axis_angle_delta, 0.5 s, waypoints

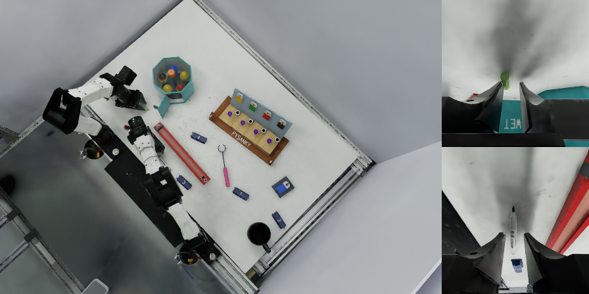R 125 87 23, 1 3 -100, 100 -7 1, 28. L 222 302 20, 9 -11 -99, 84 55 1, 27. Camera 116 -321 1487, 15 16 -98, 72 -70 0

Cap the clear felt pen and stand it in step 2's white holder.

right position: -0.2 -0.8 -0.8; rotation: -0.96 0.12 -0.27 1.8; gripper: 2.7
left position: -0.7 -0.3 -0.7; rotation: -0.26 0.92 0.30 1.7; gripper: 2.7
